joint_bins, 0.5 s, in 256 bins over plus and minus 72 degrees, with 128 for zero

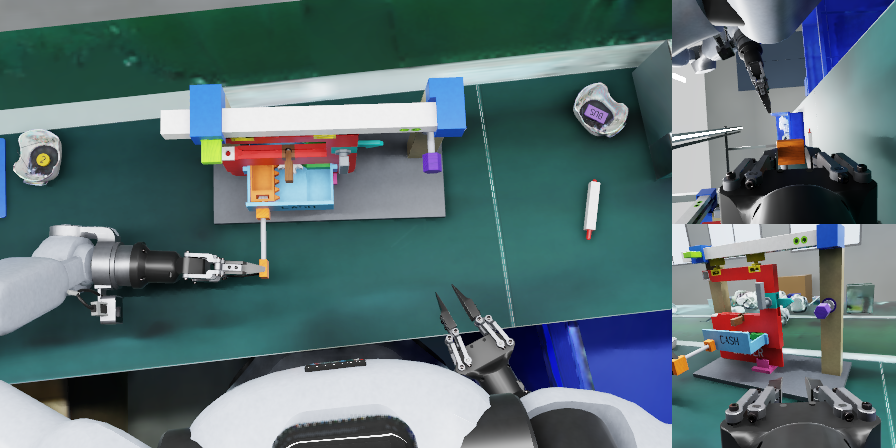R joints -113 16 -18 128 4 39 53, 189 -174 138, 91 35 -23, 35 -94 -6, 26. L joints -1 -34 98 -80 70 -21 -76, 261 98 93, -14 -99 0, 2 0 -100, 30. Camera 120 -3 1273, 17 -2 -99, -11 -99 0

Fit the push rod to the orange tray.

128 128 128 128 128 128 128 76 128 128 128 128 128 128 128 143
